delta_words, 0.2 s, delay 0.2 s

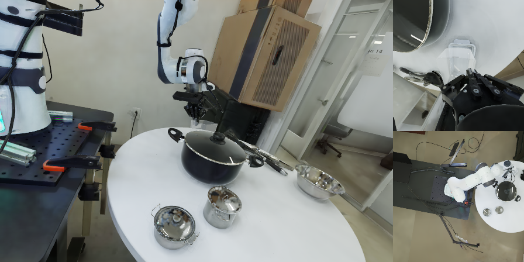R 91 321 910, 29 95 9, -83 21 51, 3. Camera 411, 11 37 92, 96 -28 0

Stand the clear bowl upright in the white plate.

R left 1 down 23 away 1 tipaway 0 close 2
